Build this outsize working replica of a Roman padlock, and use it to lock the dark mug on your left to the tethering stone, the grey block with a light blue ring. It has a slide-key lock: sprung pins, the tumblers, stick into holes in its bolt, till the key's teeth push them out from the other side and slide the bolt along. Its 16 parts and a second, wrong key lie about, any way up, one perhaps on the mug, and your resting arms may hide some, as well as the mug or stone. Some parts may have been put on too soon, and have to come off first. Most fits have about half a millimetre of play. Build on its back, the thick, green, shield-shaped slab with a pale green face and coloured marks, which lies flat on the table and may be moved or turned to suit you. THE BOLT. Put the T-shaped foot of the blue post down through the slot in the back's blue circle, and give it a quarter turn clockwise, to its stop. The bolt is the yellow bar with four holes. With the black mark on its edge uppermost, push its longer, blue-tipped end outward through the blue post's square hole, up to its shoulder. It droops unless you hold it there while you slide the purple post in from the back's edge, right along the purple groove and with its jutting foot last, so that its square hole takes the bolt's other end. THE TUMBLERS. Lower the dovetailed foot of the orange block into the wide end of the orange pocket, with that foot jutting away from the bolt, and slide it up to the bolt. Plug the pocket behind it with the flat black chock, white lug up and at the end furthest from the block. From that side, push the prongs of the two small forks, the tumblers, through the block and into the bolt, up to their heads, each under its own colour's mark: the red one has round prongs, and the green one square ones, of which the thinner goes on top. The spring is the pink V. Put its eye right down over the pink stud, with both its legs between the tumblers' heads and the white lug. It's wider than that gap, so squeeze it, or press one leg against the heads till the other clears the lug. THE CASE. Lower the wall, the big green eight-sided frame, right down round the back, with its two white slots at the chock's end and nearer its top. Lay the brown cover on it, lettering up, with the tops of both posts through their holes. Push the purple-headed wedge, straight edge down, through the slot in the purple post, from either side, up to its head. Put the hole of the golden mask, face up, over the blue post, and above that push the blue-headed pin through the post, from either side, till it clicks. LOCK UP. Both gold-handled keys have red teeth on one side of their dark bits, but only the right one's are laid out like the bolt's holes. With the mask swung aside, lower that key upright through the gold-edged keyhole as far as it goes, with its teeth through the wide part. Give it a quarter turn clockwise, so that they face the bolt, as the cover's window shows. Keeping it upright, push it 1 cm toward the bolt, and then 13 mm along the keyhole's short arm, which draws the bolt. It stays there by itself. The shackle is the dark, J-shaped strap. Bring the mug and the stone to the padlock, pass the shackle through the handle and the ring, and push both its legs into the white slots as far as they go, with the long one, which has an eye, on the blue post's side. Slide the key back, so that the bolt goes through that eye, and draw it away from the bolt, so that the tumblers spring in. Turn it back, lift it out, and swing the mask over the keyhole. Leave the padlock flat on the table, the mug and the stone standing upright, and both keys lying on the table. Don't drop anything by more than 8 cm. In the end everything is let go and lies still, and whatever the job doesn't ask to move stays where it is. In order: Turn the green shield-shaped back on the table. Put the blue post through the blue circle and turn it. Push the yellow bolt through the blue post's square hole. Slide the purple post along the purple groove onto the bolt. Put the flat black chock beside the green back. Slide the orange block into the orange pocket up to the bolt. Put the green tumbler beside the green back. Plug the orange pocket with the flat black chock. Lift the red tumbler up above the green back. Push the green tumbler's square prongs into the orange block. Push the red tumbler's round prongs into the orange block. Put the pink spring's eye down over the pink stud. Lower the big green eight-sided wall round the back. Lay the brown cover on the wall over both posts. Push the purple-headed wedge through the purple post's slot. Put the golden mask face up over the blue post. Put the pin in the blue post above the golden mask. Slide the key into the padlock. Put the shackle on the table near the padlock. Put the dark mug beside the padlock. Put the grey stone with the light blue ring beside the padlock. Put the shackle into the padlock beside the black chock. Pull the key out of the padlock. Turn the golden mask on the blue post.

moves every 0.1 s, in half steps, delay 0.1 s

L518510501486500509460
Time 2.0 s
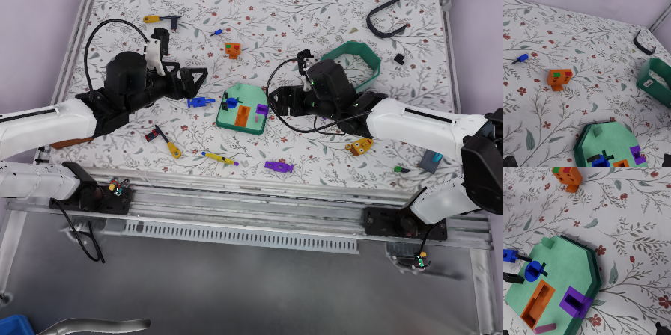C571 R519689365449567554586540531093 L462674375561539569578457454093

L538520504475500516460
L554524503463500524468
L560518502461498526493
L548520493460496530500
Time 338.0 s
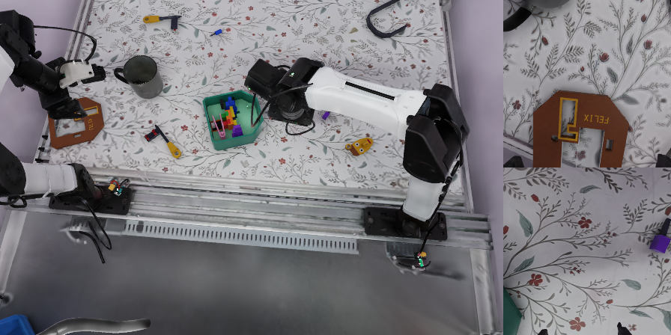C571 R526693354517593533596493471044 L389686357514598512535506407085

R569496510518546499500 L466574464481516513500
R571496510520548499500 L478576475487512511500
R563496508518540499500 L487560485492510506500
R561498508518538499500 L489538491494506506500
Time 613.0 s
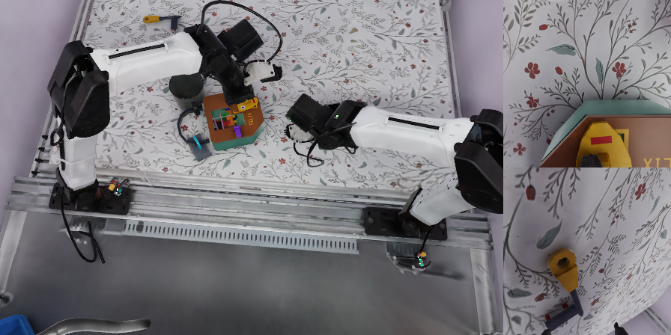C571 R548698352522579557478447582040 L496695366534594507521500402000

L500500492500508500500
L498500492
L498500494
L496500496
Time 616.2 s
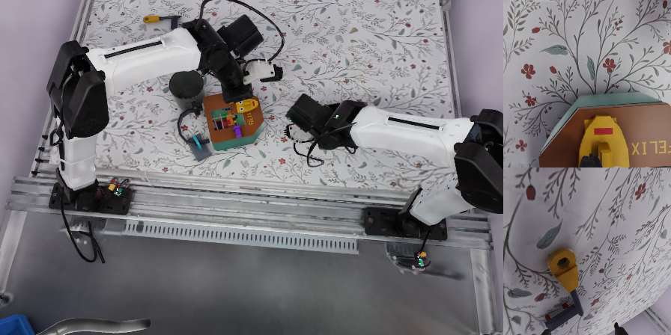C571 R548698352522579557478447582040 L495690366533594505516500401000

L501470520
L501478518
L501488516
L501492516
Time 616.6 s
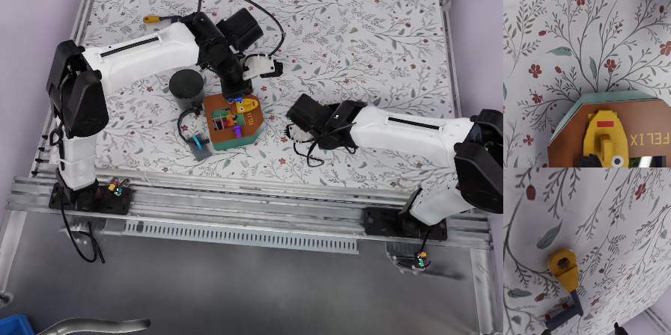C571 R548698352522579557478447582040 L495688366533594505516499401000

L503490518
L503490518
L503492518
L503498512
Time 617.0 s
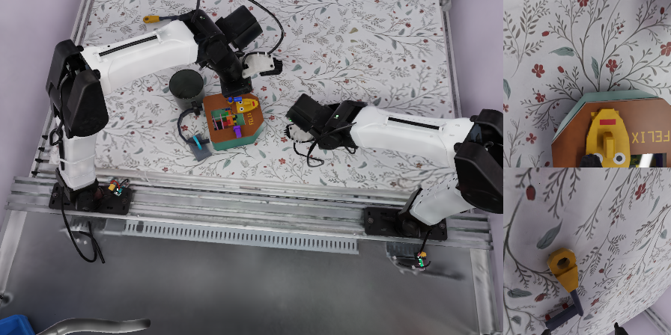C571 R548698352522579557478447582040 L495687367534594506517500401000

L502506504
L502510500
L502512498
L502510498
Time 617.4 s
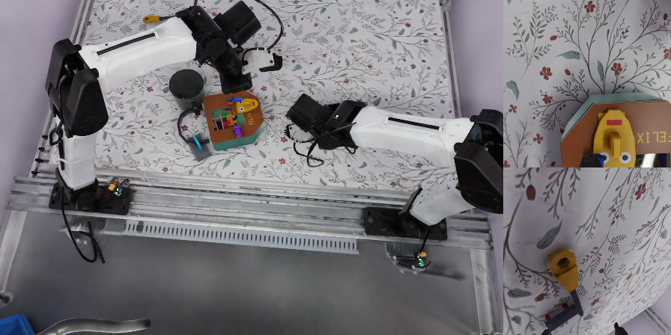C571 R548698352522579557478447582040 L495686368535594506517500401000

L502510498
L502510498
L500506498
hold
hold
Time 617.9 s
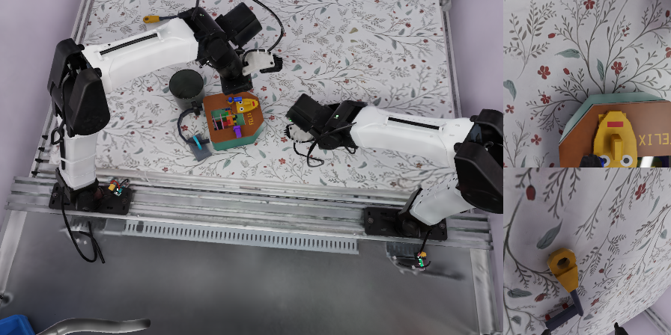C571 R548698352522579557478447582040 L495687368534594506517500401000

hold
R498480494 L484490497500498500540
R495460490 L466480496500498500540
R495432484 L441466489500498500540
R493412478 L417454485500498500522
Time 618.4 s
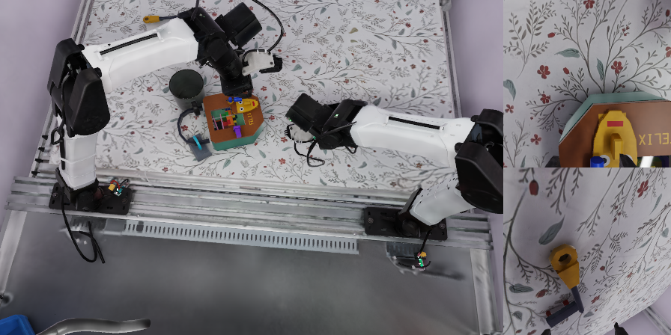C571 R548694351523579556476448582040 L492687368533594505517499402047

R499418478 L425448486502500498518
R507430478 L431446484504500498509
R513446479 L441462481
R511454481 L438478476
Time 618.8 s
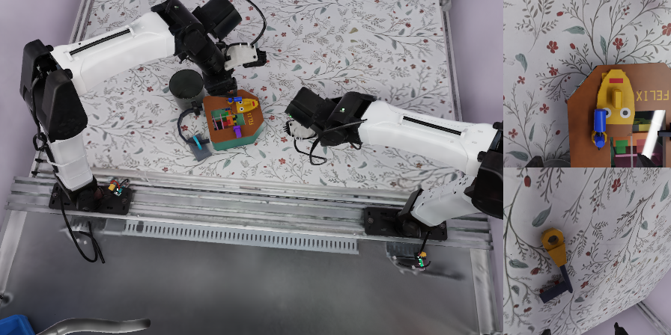C571 R548686349522579557476448582040 L484680367534594507518501402060

R505454486 L443482479
R503460490504502504500 L457484487
R502468494504502506500 L463484486
R502476496504502506500 L467488486
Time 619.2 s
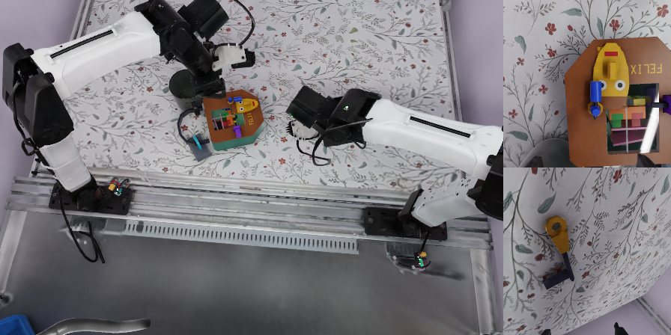C571 R548683348523580556476449583040 L479678365534594507518501402060

R500478496504502506500 L465490484
R498478498504502506500 L465488486
R496478498504502506500 L465486486
R496480500504502506500 L465486486
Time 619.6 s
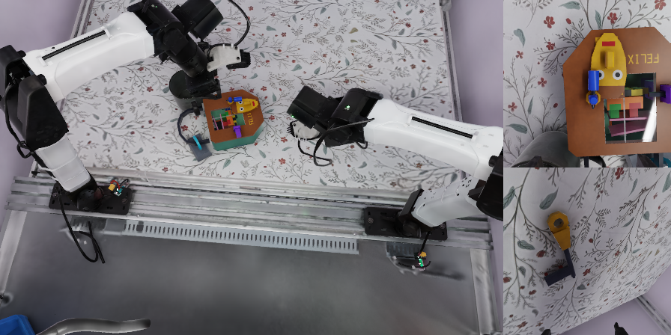C571 R549682347523580556476449583040 L476678364533594506517500402060

R496488500504502506500 L469488488
R500496500 L475492489
L481494491
L483498489
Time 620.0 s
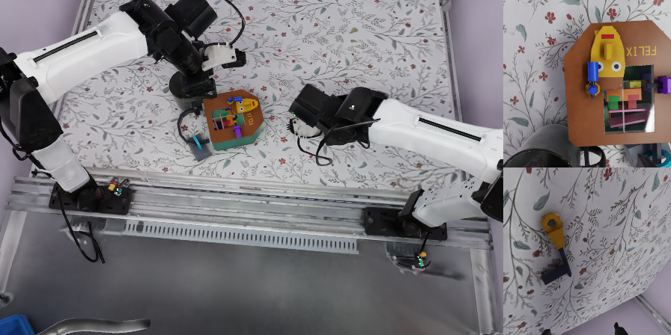C571 R548680347521579557478447582040 L474676364534594507517501401060

L483498491
L483498491
L486494493
L492494496
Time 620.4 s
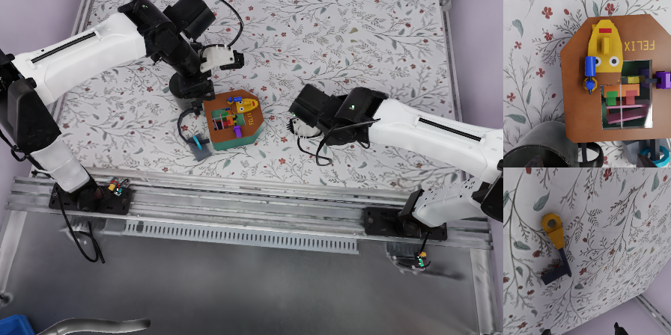C571 R548680347521579557479447582040 L472676363533594506517500402060

L496496498
hold
L500506500
L500506500
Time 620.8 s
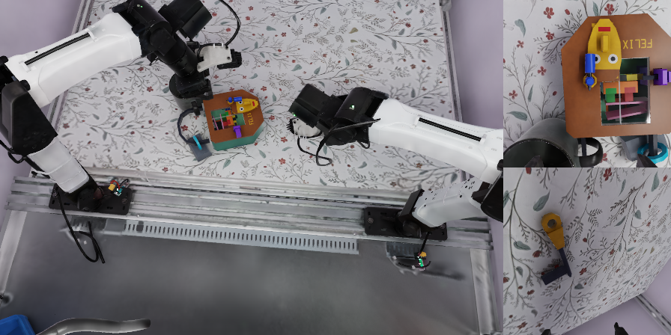C571 R548680347522579557478447582040 L472676363534594506518500402060

R502504500 L500504500
R502504500
R502504500
R502504500
R502504500
R502504500
R502504500
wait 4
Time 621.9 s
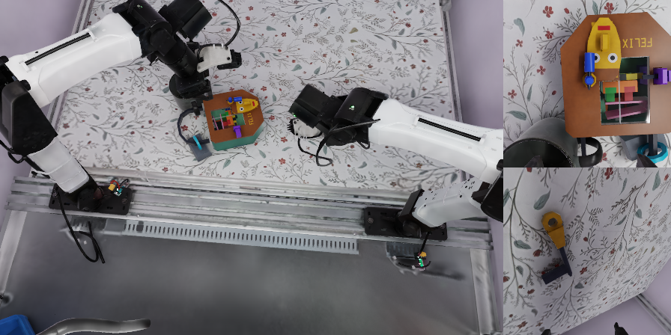C571 R548680347522579557478447582040 L472676363534594506518500402060

hold
hold
hold
hold
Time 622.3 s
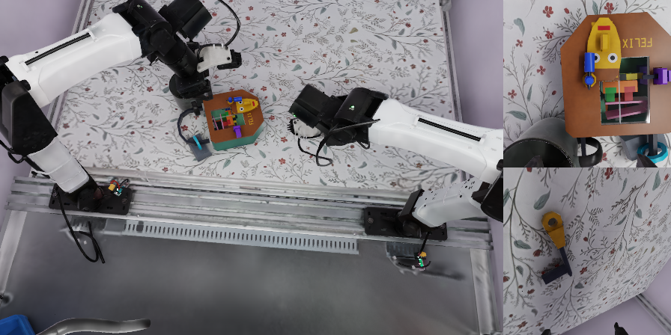C571 R548680347522579557478447582040 L472676363534594506518500402060

hold
hold
hold
hold
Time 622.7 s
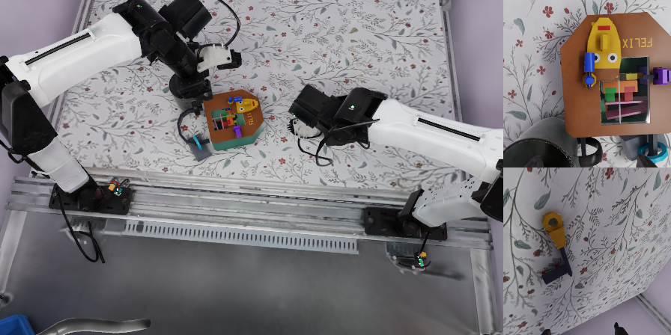C571 R548680347522579557478447582040 L472676363534594506518500402060

done
